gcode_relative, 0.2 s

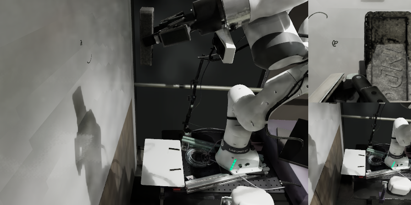R 392 240 743, 93 -3 -36, 3 100 -2, 50. Camera 362 741 893, 3 -83 -56, -100 -3 0

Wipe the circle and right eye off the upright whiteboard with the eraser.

G91 G1 X-0.3 Y-0.3 Z-0.7 A0.1 B0.2 C-0.1 S29.4
